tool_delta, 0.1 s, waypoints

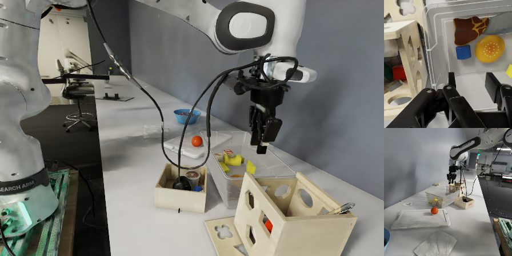R 183 199 460, 2 100 3, -5 -3 100, 43. Camera 374, 2 33 94, 100 -5 0

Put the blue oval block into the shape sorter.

R496511519509501490501
